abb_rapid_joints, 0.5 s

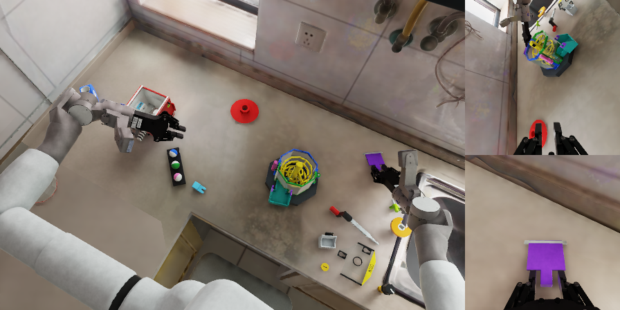R joints 78 35 -113 -46 87 6 19, 690 -230 14, 66 43 -62, 55 -83 0, 29. L joints -115 91 126 -81 -44 -56 -61, 405 361 223, 35 -84 -41, -67 8 -74, 16. Camera 99 26 1024, 36 19 -91, 47 -88 0
T_ROB_R: MoveAbsJ [78.1,34.6,-113.4,-46.1,87.2,5.6,19.3], vmax, fine, tool0;
T_ROB_R: g_MoveTo 29.4;
T_ROB_L: MoveAbsJ [-115.3,91.0,125.7,-80.7,-43.6,-56.1,-60.7], vmax, fine, tool0;
T_ROB_L: g_MoveTo 15.8;

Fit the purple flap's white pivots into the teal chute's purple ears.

T_ROB_R: MoveAbsJ [77.4,34.0,-113.2,-45.2,87.4,4.6,19.5], vmax, fine, tool0;
T_ROB_R: g_MoveTo 0.0;
T_ROB_L: g_MoveTo 16.0;
